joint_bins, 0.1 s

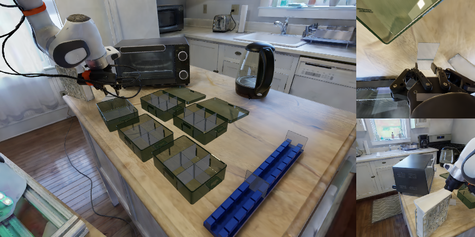R joints -15 18 29 -146 24 182 -43, 519 124 27, 32 20 -93, -52 86 1, 49. Camera 9 -560 384, 71 45 -54, 52 -85 -4

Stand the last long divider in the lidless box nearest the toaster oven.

116 116 140 123 148 119 112 114
